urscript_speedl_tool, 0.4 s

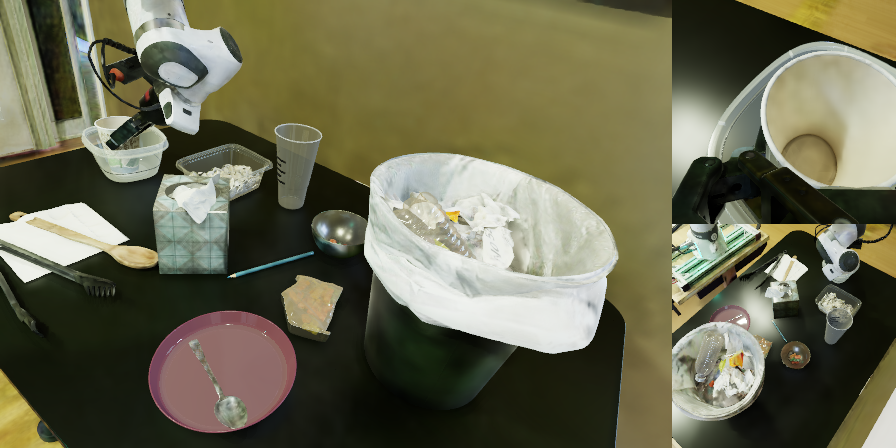R -411 410 847, -71 69 11, 15 -1 99, 82. Camera 493, 9 55 83, 99 -15 0

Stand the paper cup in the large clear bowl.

speedl(in_tool([0.001, 0.001, 0.000, -0.01, 0.01, 0.00]), a=5)
rq_move(17)
